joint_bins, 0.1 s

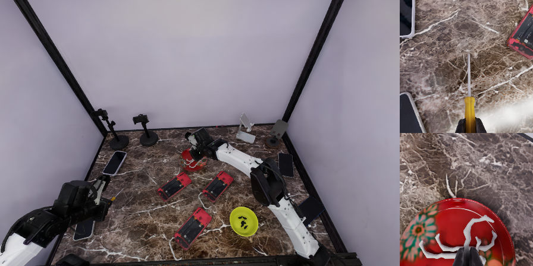R joints 41 145 125 -30 -2 -2, 509 -2 64, 50 42 -76, 64 -76 0, 5. L joints -21 47 42 -51 -4 -5, 213 327 155, 54 -15 -83, -27 -96 0, 11. Camera -63 -41 826, 68 0 -73, -3 -100 -3

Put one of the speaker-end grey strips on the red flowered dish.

128 129 126 129 128 129 0 128 128 128 128 128 128 0
